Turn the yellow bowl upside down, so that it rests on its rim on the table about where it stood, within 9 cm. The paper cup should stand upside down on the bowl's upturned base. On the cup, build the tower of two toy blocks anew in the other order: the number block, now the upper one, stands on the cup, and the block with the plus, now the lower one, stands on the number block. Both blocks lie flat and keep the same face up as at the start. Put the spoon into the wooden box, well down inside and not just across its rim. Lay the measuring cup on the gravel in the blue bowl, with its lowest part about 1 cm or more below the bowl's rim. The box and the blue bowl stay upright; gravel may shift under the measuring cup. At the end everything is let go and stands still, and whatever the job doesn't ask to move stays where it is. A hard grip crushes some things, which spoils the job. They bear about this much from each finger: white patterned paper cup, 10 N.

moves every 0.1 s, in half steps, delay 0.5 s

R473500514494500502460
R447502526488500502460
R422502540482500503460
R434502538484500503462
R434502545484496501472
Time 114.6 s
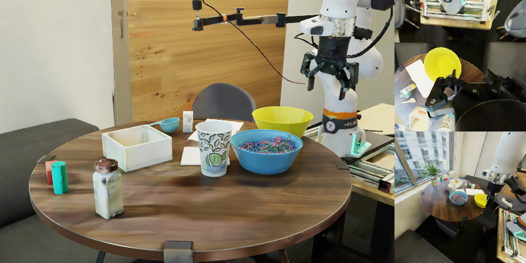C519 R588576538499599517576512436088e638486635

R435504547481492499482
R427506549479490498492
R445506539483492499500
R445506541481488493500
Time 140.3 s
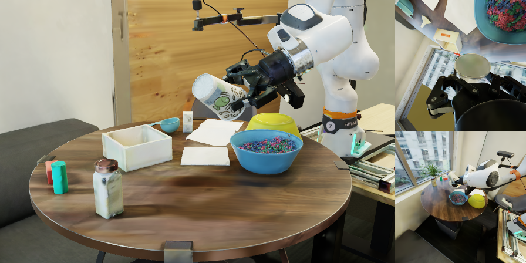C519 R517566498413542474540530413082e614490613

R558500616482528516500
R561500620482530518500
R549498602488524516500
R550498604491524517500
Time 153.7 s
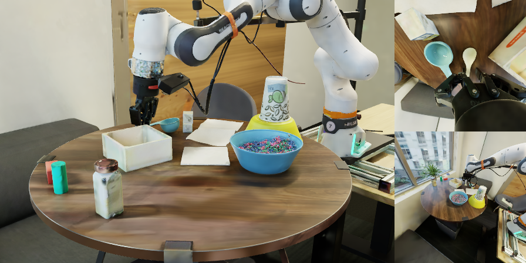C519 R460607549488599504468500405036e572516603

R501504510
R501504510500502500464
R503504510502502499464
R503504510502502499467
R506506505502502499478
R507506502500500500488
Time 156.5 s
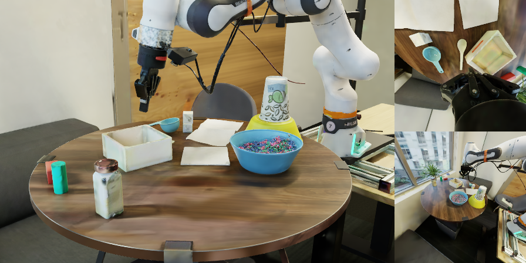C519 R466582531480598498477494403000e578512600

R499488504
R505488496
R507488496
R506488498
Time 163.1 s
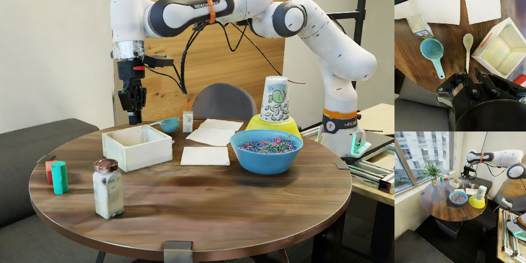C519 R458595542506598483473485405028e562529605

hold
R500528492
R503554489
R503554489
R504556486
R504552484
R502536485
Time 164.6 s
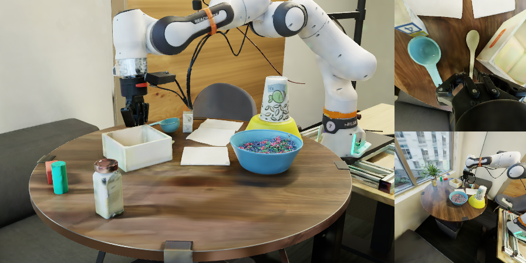C519 R459607541507598483472486405028e563529605

R495508489498500501472
R497508490498500501472
R496508493498500501475
R496508495498500501485
R499506496498500501491
R499506496500500500491
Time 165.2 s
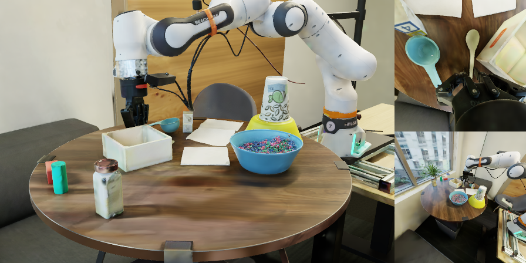C519 R459607540506598483473486405025e563529604

R499506496500500500491
R499506498
R499506498
R499506498
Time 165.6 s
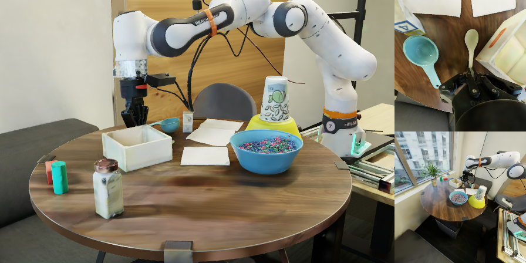C519 R459607540506598483473485405009e563529604

R499506498
R499482498
R499456498
R499456498
R500458500
R503468503
R506474507
R506480507
R504488505
R503496503
hold
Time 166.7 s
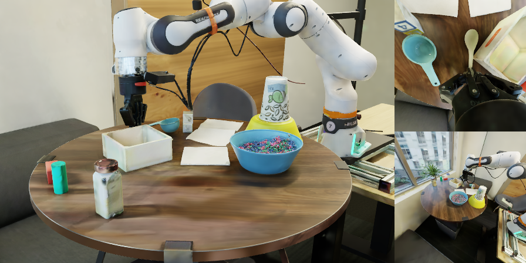C519 R458604539504598482473484405009e563529604

hold
hold
hold
R500454500497498505491
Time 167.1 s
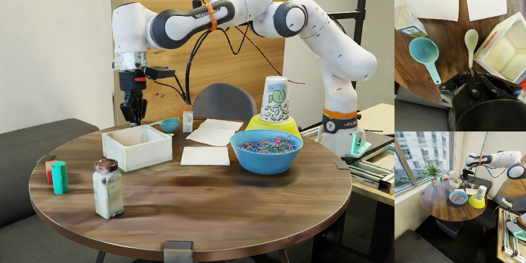C519 R459602539506598483474485405009e563529604

R501404498493496511491
R502372470491492519491
R504354444489488526491
R503388420490484528491
R497432405493484531491
R489472407496484530491
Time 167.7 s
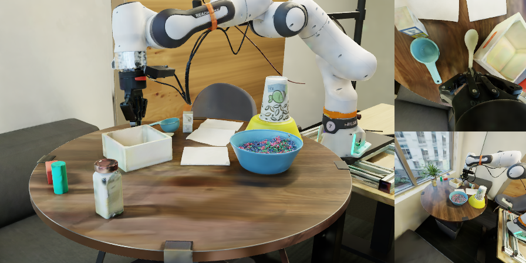C519 R458599539505598482473484405009e564527604

R482496424500486527491
R479508442501488525491
R474514455501490525491
R473516464501492525491
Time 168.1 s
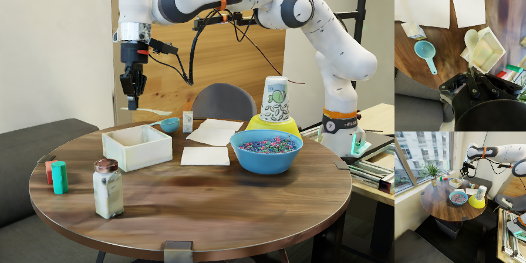C519 R458579530494597477479476405009e568522603

R477516471502492522491
R482514476504492520491
R485510479503494518491
R486508481503494518491
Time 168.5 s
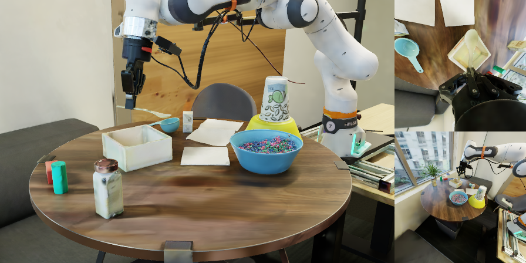C519 R457578519485596475487473405009e570522600

R486508481503494516491
R487510483505494515491
R488508487504494513491
R489508491503496512491
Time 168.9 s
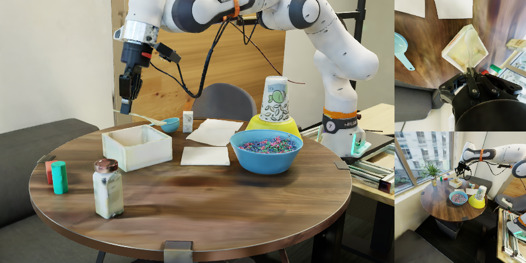C519 R455580515479594474490472405009e570523598

R490506495503496510491
R489504499503496510491
R489504499503496510491
R491504498503496510491
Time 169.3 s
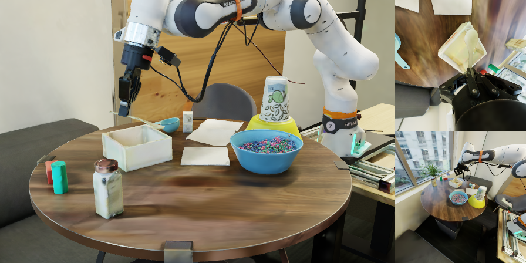C519 R455580512476594474493472404009e570523597

R496504499502496508491
hold
hold
R503496503
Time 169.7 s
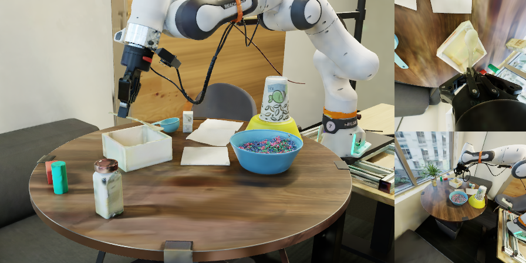C519 R454581512474593474494472404009e571523597

R504494505
R504494505
R503494503
R502498501
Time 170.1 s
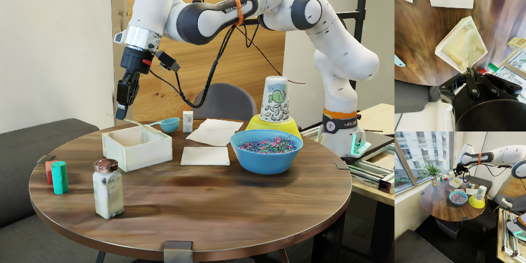C519 R453582511472592475495472404009e571523596

hold
hold
hold
hold
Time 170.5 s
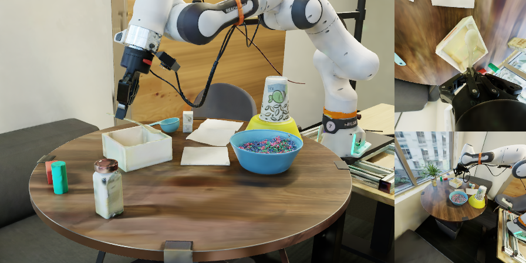C519 R453581512471592475496473404009e571522597

hold
hold
R501524502501500496491
R501548504502500493491
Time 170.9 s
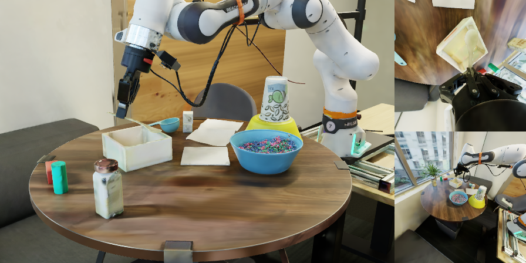C519 R453581512471592475496473404009e571522597

R501566504503500495491
R498576501
R495570497
R493560496
R493542496
R493528496
R492516494
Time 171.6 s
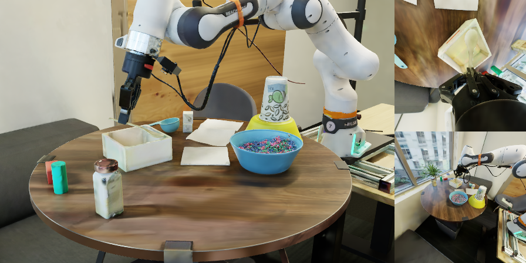C519 R455588513474594477496475403009e571523597

R492508494
R492506494498500501518
R492506494498500501518
R492506494498500501517
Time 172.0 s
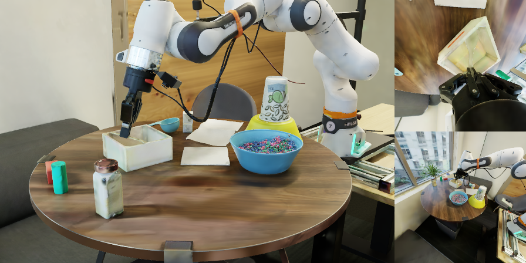C519 R455595513474594477495475403009e570524596

R492506494498500501508
R492504494
R492504494
R493502496
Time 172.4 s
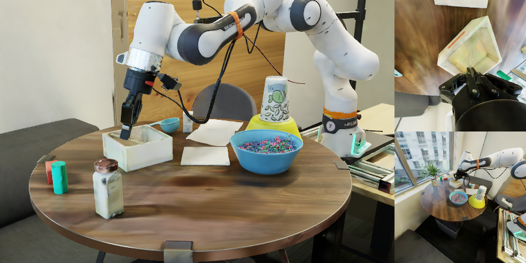C519 R455596513474594477495475403019e570524596

R494498495
R494498495
R497496497
hold
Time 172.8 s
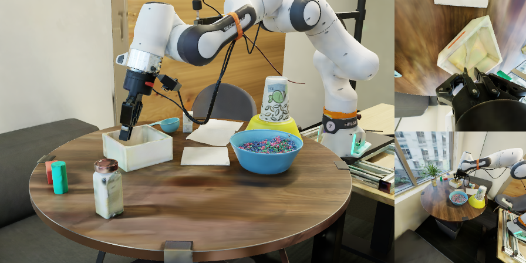C519 R455597513474594477495475403027e570524596

R501452498
R504404499
R518390534511512495521
R537394568524522491521
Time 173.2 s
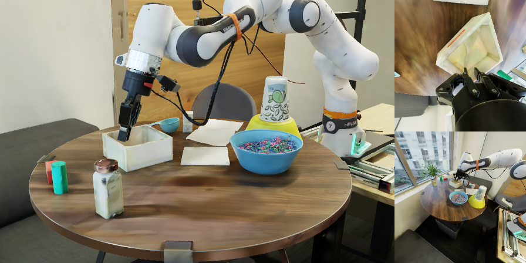C519 R453596513473593476496474403027e569525596

R547434595528526490518
R548470607530528489509
R548498611528526490500
R543512596524522491500
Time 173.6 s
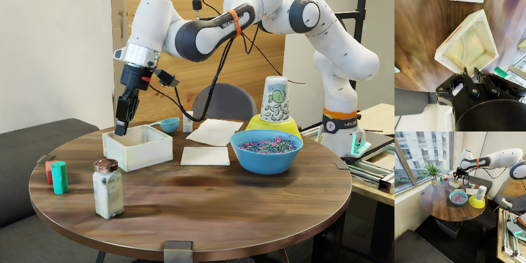C519 R452588512473593476496474404029e570524596

R546518597520518490500
R549518602519516488500
R554518613518516484500
R550510598515514487500
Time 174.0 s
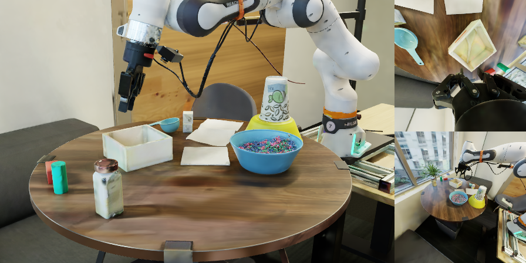C519 R456580523475596488486485402048e573520598

R549510600512508486500
R550514604510504485500
R551518608509500481500
R549516594508498483500
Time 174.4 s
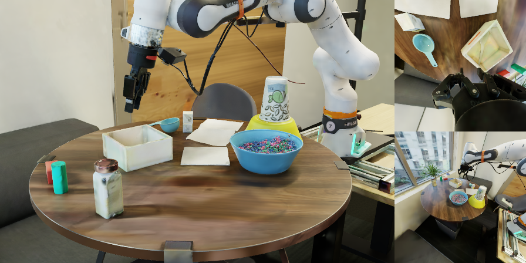C519 R458583534480598496481492402048e574516600

R547514582503494482500
R547512567501492483500
R547512559499492484500
R545510551500492485500
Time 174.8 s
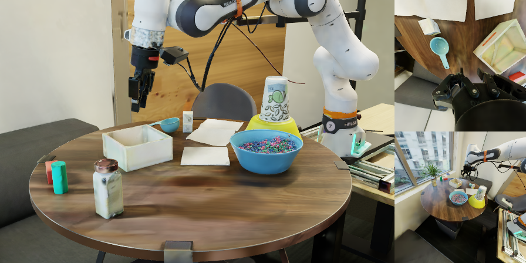C519 R460586547485599501478498402048e576513604

R542508544500494485500
R542504537500496487500
R541502532498496488500
R538500528499496490500
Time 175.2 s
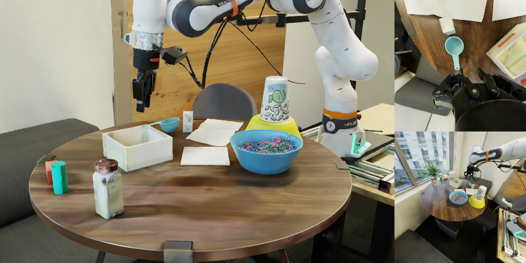C519 R462589556491600501482500402048e576511607

R538500528499496490500
R538500528499496490500
R537498525499498490500
R537496518500500492500
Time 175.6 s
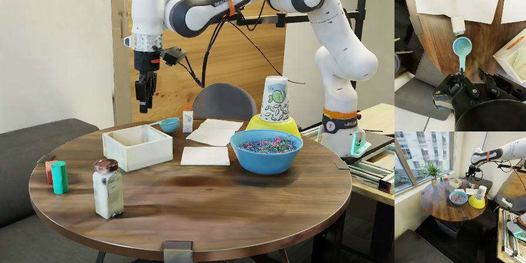C519 R463591561495600501485500401048e576510609

R535492513500500494500
R534492511
R534492509
R533492511
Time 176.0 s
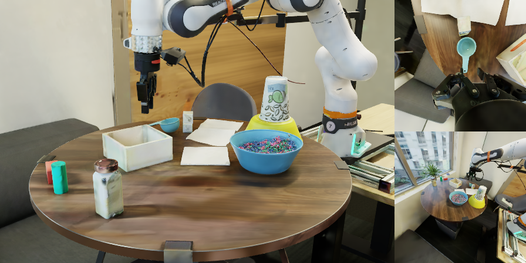C519 R464592564497600500487500401048e576510610

R528494510
R521494508
R512498505
R505502503
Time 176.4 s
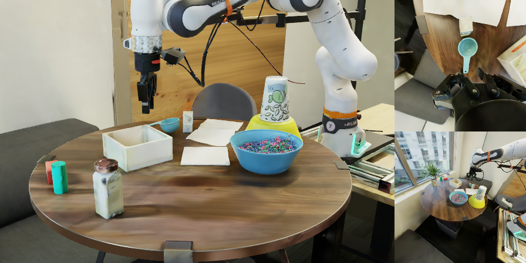C519 R464592564498600500488500401048e576509611

hold
R495504497
R493502498
R493500496
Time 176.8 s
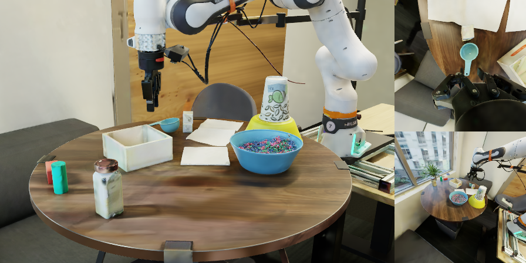C519 R468591566500600501488501401048e578507611

R493500496
R493500496
R493500496
R493500498
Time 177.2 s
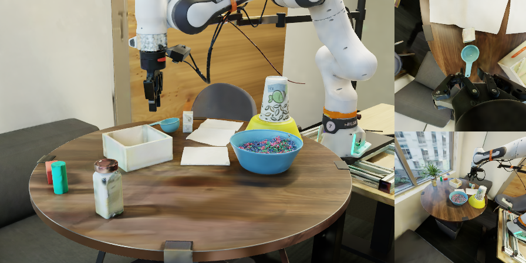C519 R469591566501600501488501401048e578507612

R493500498
R493500498
R493502498
R493502498
R493504498
R495504497
R496504499
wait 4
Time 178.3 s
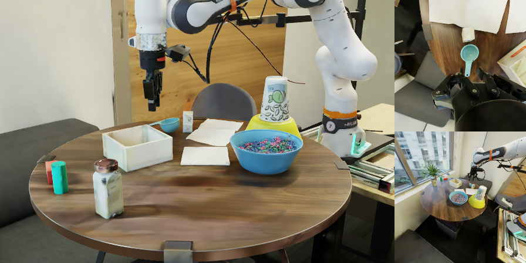C519 R468591566500600501488501401048e578507612

hold
R500528500
R499558498
R499564498
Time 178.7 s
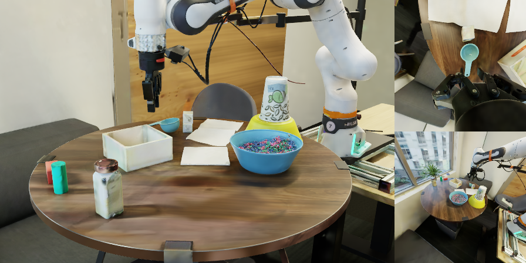C519 R468591565500600500488500401048e577508611

R504572501
R507568502
R509554503
R509542503
R510524505
R510514505
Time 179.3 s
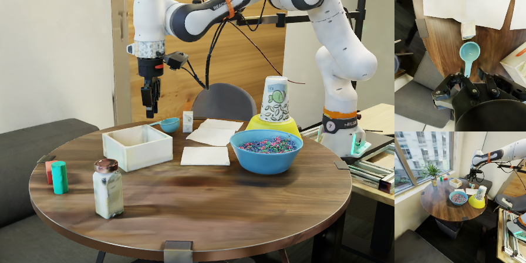C519 R466599565500600500488500401048e576509611

R510506505
R510502505
R512502505500502500460
R512502505500502500460
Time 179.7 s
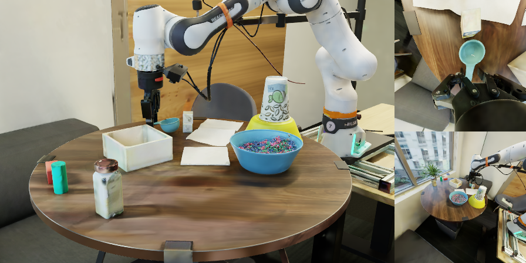C519 R466606565500600500488500401048e574511610

R512502505500502500460
R509498503500502500465
R509494503500502500476
R507494502500500500478
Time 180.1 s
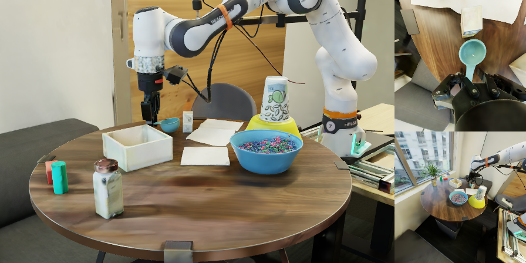C519 R466607565500600500488500401045e574511610

R505494503500500500478
R502496501500500500478
hold
hold
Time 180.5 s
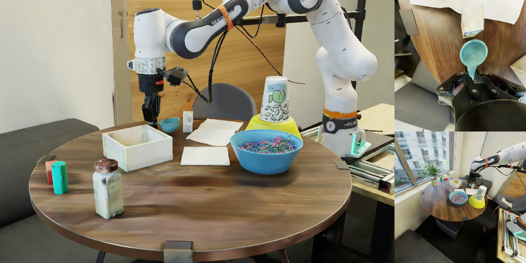C519 R467608565500600500487500401023e574511610

hold
hold
R498476499
R498452499
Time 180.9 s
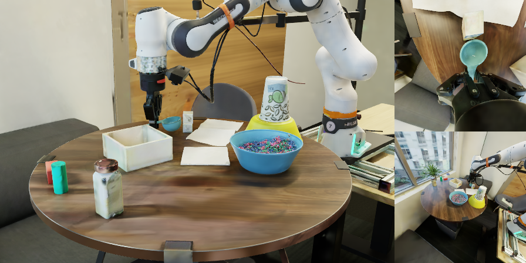C519 R468607565500600500487500401023e575510611

R501404496500502500490
R508366491502504499490
R527346477502508501490
R545342462505510503490
R561378446505512503490
R568412442507514502490
R569442444507516504490
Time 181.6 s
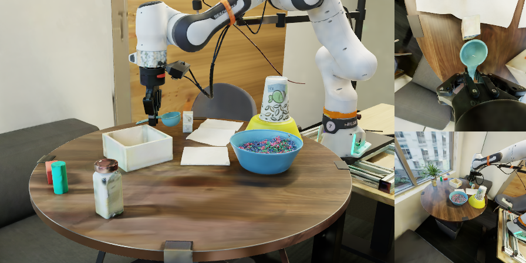C519 R467598565499600500486499401023e578507611

R552470466509512502490
R556484471511514503490
R562490469512516505490
R572492460511518507490
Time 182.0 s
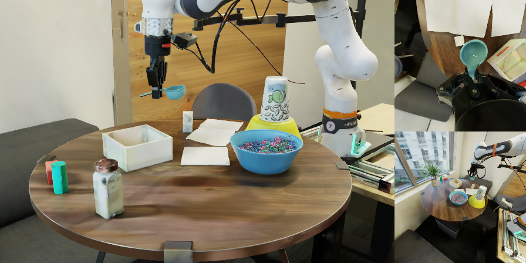C519 R474577557496600498481497402023e584502612

R561492465511514507490
R563494460509514508490
R561498459507518510490
R565502452506520513490
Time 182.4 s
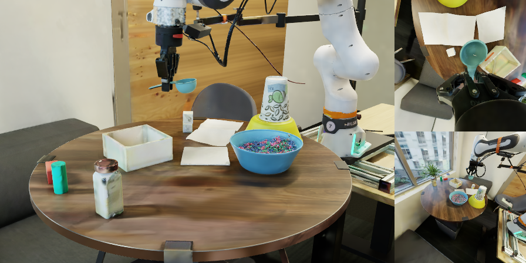C519 R482572550494600499473498404023e590499611

R553504461505516511490
R556506458505518511490
R556506458505520511490
R561508453506522513490
